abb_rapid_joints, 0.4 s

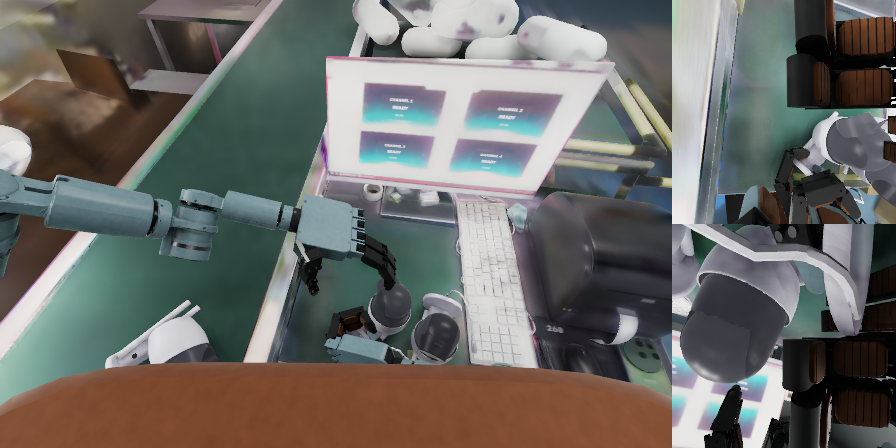R joints 101 -85 30 76 -114 15 -141, 309 -47 38, 90 -34 -28, -37 -93 -6, 8, tips -68 -91 84, -78 -120 115, -53 -125 110, -14 -81 61, 5 -91 52. L joints -155 -82 -148 -62 -29 -36 -38, 355 7 151, -12 20 -97, 30 -92 -23, 124, tips -79 55 118, -108 193 102, -84 207 96, -12 82 61, 8 91 52. Torso joints 105. Base. Camera 62 3 689, 62 2 -79, 1 -100 -1
T_ROB_R: MoveAbsJ [100.6,-85.4,30.0,76.2,-114.4,15.0,-140.6], vmax, fine, tool0;
T_ROB_R: g_MoveTo 8.2;
T_ROB_R: Set_thumb [-67.7,-90.5,83.7];
T_ROB_R: Set_index [-77.9,-119.8,114.7];
T_ROB_R: Set_middle [-52.5,-124.6,110.3];
T_ROB_R: Set_ring [-14.0,-81.0,60.9];
T_ROB_R: Set_little [5.5,-91.5,52.2];
T_ROB_L: MoveAbsJ [-154.5,-82.3,-147.5,-61.7,-29.5,-36.2,-37.6], vmax, fine, tool0;
T_ROB_L: g_MoveTo 123.8;
T_ROB_L: Set_thumb [-78.7,55.5,118.3];
T_ROB_L: Set_index [-108.4,193.1,101.9];
T_ROB_L: Set_middle [-84.3,207.1,96.4];
T_ROB_L: Set_ring [-12.1,82.4,60.9];
T_ROB_L: Set_little [8.3,91.4,52.1];
Set_torso [104.5];
Set_base [0.0,0.0,0.0];

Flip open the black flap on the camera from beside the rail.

T_ROB_R: g_MoveTo 0.0;
T_ROB_R: Set_thumb [-68.2,-90.3,84.5];
T_ROB_R: Set_index [-78.3,-120.6,115.0];
T_ROB_R: Set_middle [-52.6,-124.8,110.4];
T_ROB_R: Set_ring [-14.1,-81.4,61.7];
T_ROB_R: Set_little [5.5,-91.7,52.8];
T_ROB_L: MoveAbsJ [-154.7,-82.5,-147.3,-60.9,-29.3,-36.9,-38.1], vmax, fine, tool0;
T_ROB_L: g_MoveTo 123.7;
T_ROB_L: Set_thumb [-78.9,55.8,118.2];
T_ROB_L: Set_index [-108.1,192.5,102.3];
T_ROB_L: Set_middle [-84.2,207.1,96.5];
T_ROB_L: Set_ring [-12.1,82.4,61.0];
T_ROB_L: Set_little [8.3,91.3,51.9];
Set_base [-0.1,-0.2,0.0];
